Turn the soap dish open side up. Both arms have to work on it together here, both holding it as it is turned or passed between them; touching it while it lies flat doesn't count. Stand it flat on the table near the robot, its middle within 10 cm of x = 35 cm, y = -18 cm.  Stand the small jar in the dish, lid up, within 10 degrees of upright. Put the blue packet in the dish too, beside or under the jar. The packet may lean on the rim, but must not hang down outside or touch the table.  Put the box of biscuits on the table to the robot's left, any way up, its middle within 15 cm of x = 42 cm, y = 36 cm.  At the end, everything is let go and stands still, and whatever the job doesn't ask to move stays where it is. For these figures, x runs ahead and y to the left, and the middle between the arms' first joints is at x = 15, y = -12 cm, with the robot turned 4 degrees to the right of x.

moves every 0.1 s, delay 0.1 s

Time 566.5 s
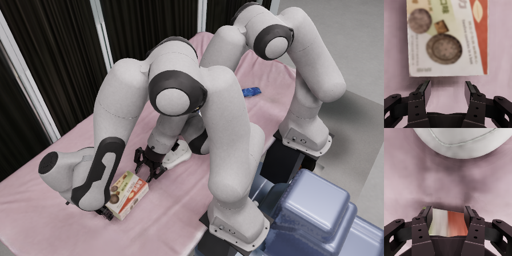C550 R453765412459589478579522442045e549636458 L424764372527596502579479442046e488618386

hold
hold
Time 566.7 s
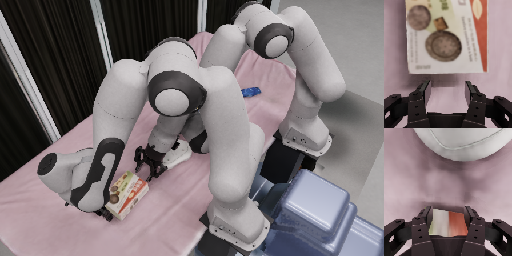C550 R453765412459589478579522442045e549636459 L424764372527596502578479442046e488618386

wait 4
R500492500 L500485500
R500484500 L500469500
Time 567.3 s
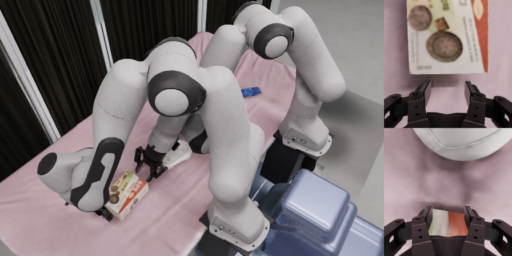C550 R453765412459589478579522442045e549635459 L424763372528596502578479442046e488617386

R501473501 L506450508499502501500
R503469501 L513445515498504501500
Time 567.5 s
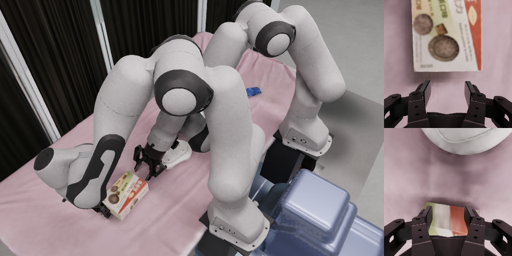C550 R453761411459588478579522442045e551633459 L424756373527596502578479441046e494614384

R507465502500502499500 L527469536495509502500
R510463504499503498500 L535493550494513502500
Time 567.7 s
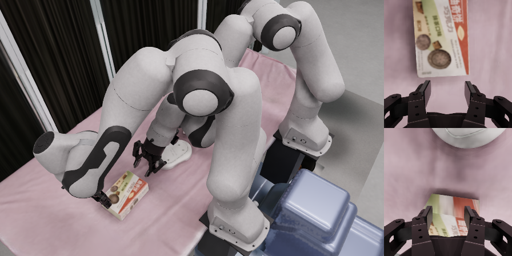C550 R453754411459588478578522442045e554629461 L427745377526597499576479438046e503610381

R525475509497509496489 L540509559493514502507
R536489514496513494489 L536505556494514502507
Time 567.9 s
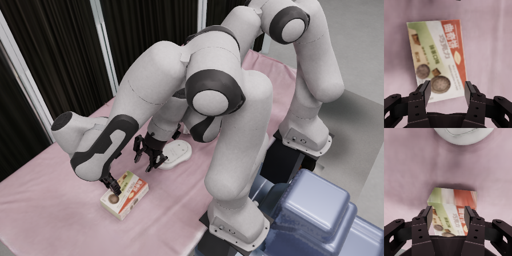C550 R455746412459589479576520438043e559624462 L435745389525596492569476432047e510608380

R545502514496514494484 L534499552494513502508
R542501512496515495491 L536500553494513502500
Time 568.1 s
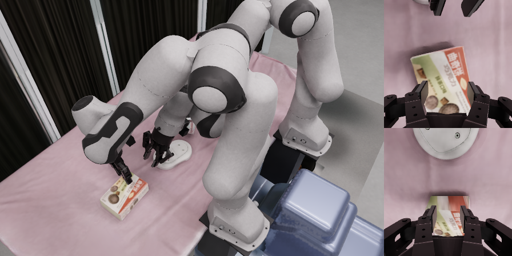C550 R463745415461590480570515430033e565620463 L442746401523596485562474426054e513607381

R540501514496516495484 L537502555493514501506
R541502514496516496491 L535501555493513500500
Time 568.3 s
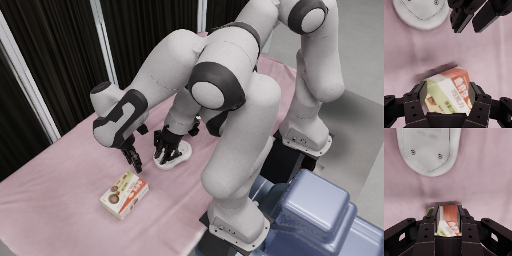C550 R472746418463591482562510422024e570617463 L450746413520596479554471421057e516607383

R540504514496515496485 L534501554493513499507
R539506513497514496491 L533501554493513499500
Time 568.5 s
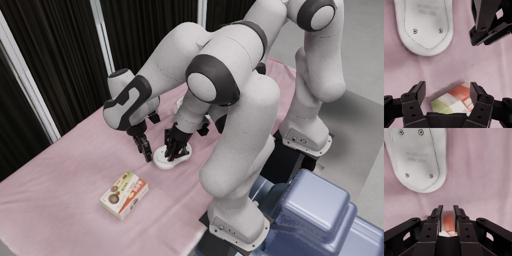C550 R480747421464592483553505415014e575614462 L458746424518594472545467417061e517607387

R529513510498511497491 L533508552493512499507
R520519507498507498500 L530513549493511499500
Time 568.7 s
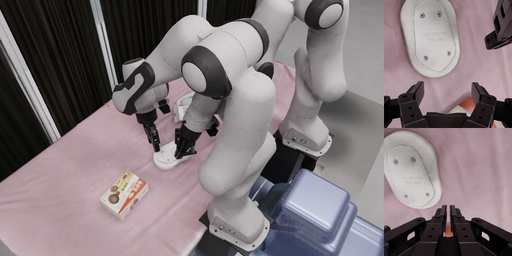C550 R488748423465593485545502411006e578613462 L466747436515593466536462415065e516608392

R509521503499504499500 L517523530496506499500
R502517503 L506528513498502499500
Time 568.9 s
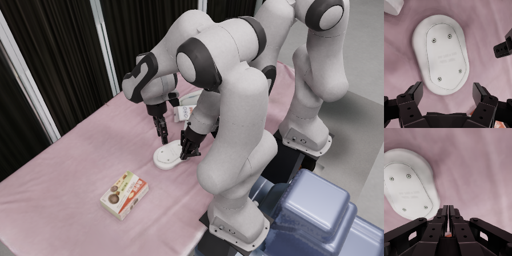C550 R491753424466593485541500409004e577613460 L472750445513591460530458414067e514610399

R499507499 L498517499
R500502499 L499505500
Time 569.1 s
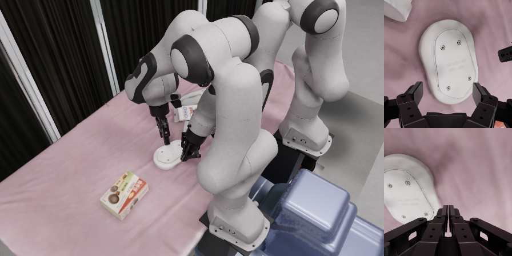C550 R492756424466593486540501408004e575615459 L473756447514590459529457415067e511612404

L499496502
L500497500
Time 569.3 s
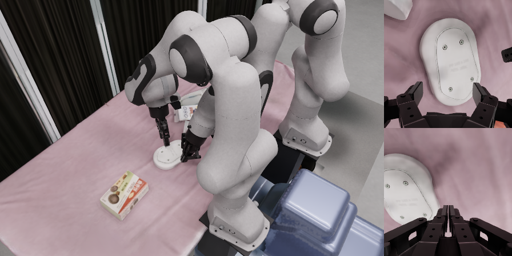C550 R491756424466593485540500408004e575615459 L472756447514590460529457414067e511613405

hold
hold
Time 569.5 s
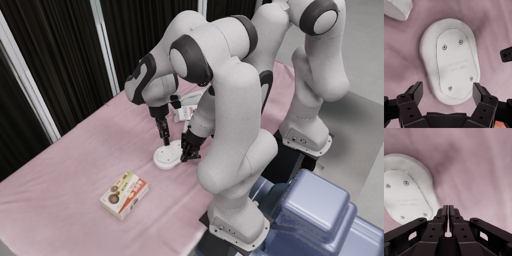C550 R491756424466593485540500408004e574615459 L472756447514590459529457414067e511613405

hold
R500508500 L500507499
R500516500 L500515499
R499522500 L499520499
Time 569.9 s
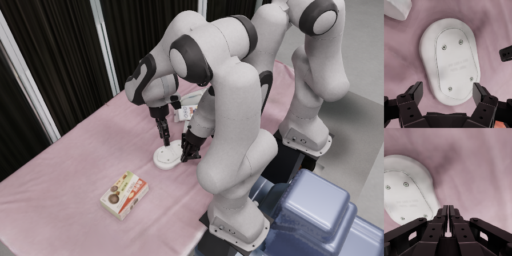C550 R492758424466593486540500408004e573616458 L473757447514590459529457414067e510613405

R497521499 L499518500
R496514501 L499512500
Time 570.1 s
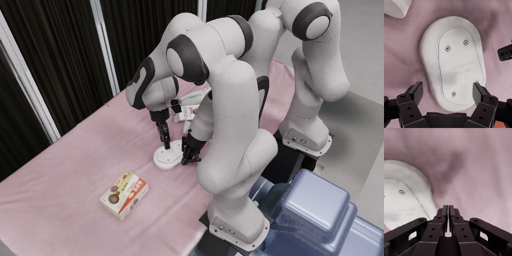C550 R492762425466593486540500408004e569618457 L473762446514590459529457414067e508614408

R497510501 L499509500
R497507503 L499508500
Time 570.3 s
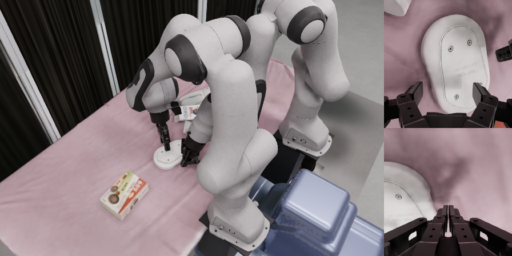C550 R491765425466593486540500408004e567620456 L473764446514590459529457414067e507615409

R497506503 L500507499
R497505502 L500505498
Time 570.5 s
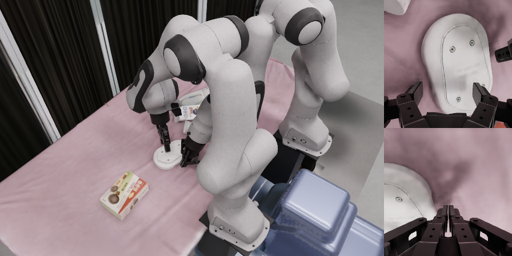C550 R491766426466593486540500408004e566621456 L473765446514590459529457414067e507616410

R497504501 L501504497
R498503501 L503504495
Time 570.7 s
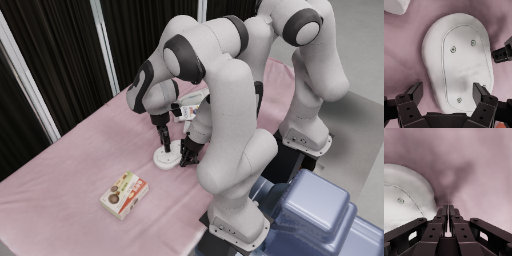C550 R490767426466593486540501408004e565622456 L473766446514590460529457414067e507616410

R498502502 L504503492
L505502491
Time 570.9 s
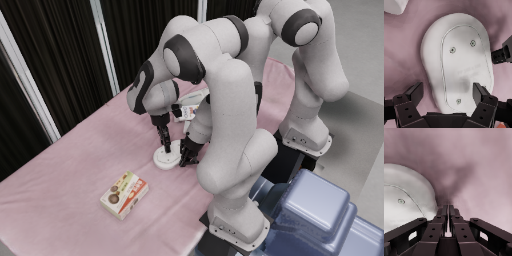C550 R490768427466593486540501408004e564622456 L473766445514590460529457414067e507616410

L505500491
L504500493
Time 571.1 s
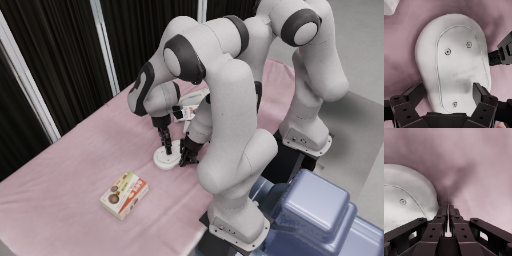C550 R490768427466593486540501408004e564622456 L474767444514590460529457414068e507616409

L504501493
L504502493498500499500
